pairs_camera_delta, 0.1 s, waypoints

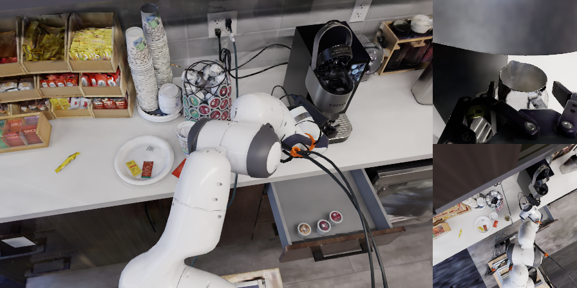R 440 -97 1255, 80 -27 54, 56 67 -49, 84. Camera 1078, -1 -58 -81

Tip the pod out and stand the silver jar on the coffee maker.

position x=-3 y=-5 z=-2 rotation rx=+0.4 ry=-0.1 rz=-0.3 grip=+1
